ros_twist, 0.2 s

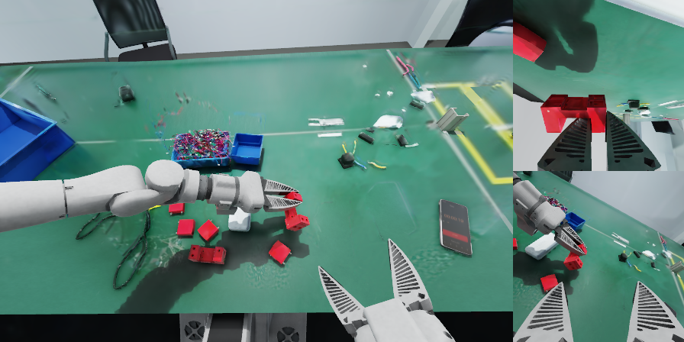R 372 -272 222, 77 0 -63, 31 -87 39, 119. L 549 -182 102, 14 -87 -47, 98 19 -7, 26. Camera 305 -114 630, 53 6 -85, 5 -100 -5

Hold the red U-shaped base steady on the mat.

right_twist: {linear: {x: 0.000, y: 0.000, z: 0.000}, angular: {x: 0.00, y: 0.00, z: 0.00}}
right_gripper: {position: 0.119}
left_twist: {linear: {x: -0.001, y: -0.024, z: -0.008}, angular: {x: -0.10, y: -0.10, z: -0.04}}
left_gripper: {position: 0.000}
